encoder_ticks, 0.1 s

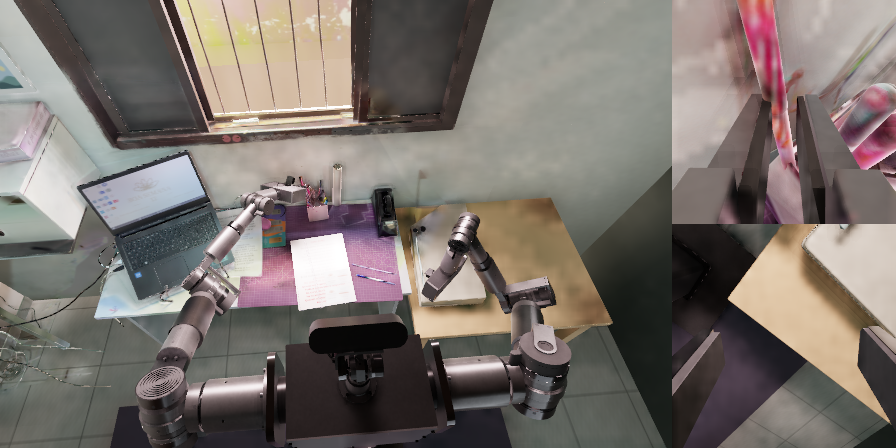R joints 151 -65 -117 -107 69 141 15, 342 -311 146, 0 0 -100, 66 -75 0, 52. L joints -145 -90 141 -45 -53 33 -1, 832 119 137, 61 -56 -56, -52 -82 25, 8. Camera -159 38 1314, 56 -3 -83, -8 -100 -2
3763,1303,713,830,2833,3655,2221,52,396,1026,3652,1533,1440,2424,2033,8

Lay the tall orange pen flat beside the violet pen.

3763,1303,713,830,2833,3655,2221,51,404,1033,3652,1521,1446,2422,2029,8
